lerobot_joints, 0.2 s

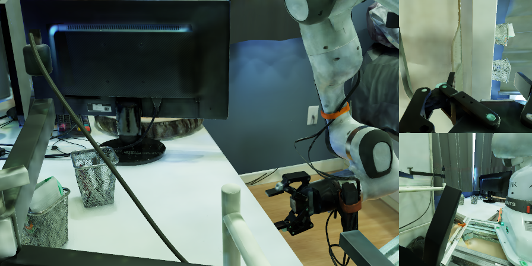R joints -5 67 -23 -127 97 76 -97, 369 40 -12, 42 90 -15, 8 12 99, 88. Camera -189 719 514, 71 -60 -36, -65 -76 0
{"j1.pos": -5.1, "j2.pos": 66.7, "j3.pos": -22.8, "j4.pos": -127.3, "j5.pos": 97.2, "j6.pos": 76.0, "j7.pos": -97.4, "grip.pos": 100}

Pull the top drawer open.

{"j1.pos": -6.0, "j2.pos": 67.5, "j3.pos": -22.3, "j4.pos": -125.7, "j5.pos": 97.5, "j6.pos": 74.7, "j7.pos": -97.8, "grip.pos": 100}
